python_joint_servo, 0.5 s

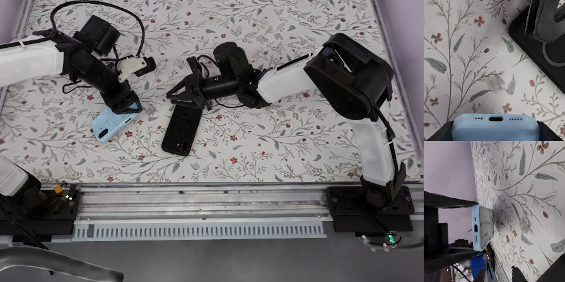R joints 50 126 66 34 -40 75, 263 77 68, -4 94 -34, -1 -34 -94, 21. L joints -32 93 57 -38 18 25, 255 180 74, 7 -41 -91, -87 -47 14, 75. Camera -196 -1 798, 42 -2 -91, -2 -100 2
right.servo_j([0.865, 2.205, 1.158, 0.595, -0.699, 1.309])
right.gripper.move(0.021)
left.servo_j([-0.551, 1.619, 1.003, -0.667, 0.317, 0.437])
left.gripper.move(0.075)

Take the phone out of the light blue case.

right.servo_j([0.878, 2.228, 1.174, 0.634, -0.679, 1.329])
left.servo_j([-0.486, 1.573, 0.985, -0.599, 0.599, 0.894])
left.gripper.move(0.061)
